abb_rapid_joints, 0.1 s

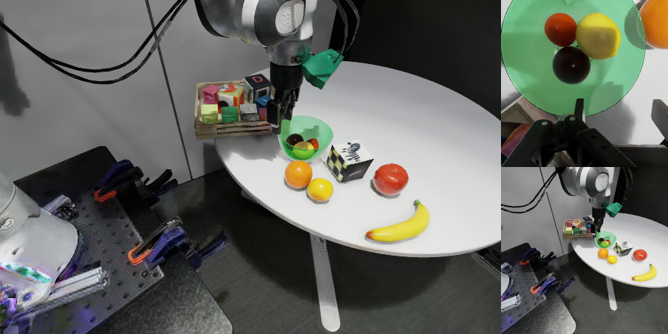R joints -19 26 14 -123 -14 150 -102, 569 -47 117, 2 -2 -100, -95 -32 -1, 69. Camera 155 -388 493, 47 53 -71, 75 -66 0
MoveAbsJ [-18.8,26.2,13.6,-123.1,-14.4,149.6,-102.4], vmax, fine, tool0;
g_MoveTo 68.6;

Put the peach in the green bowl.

MoveAbsJ [-23.3,24.6,14.2,-124.9,-13.1,150.2,-108.3], vmax, fine, tool0;
g_MoveTo 68.1;
